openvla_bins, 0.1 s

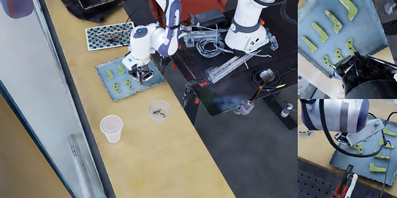R -38 -91 1552, 2 58 81, 99 12 -10, 6. Camera 1241, 0 -58 -82

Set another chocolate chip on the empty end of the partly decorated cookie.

128 129 129 128 128 128 1
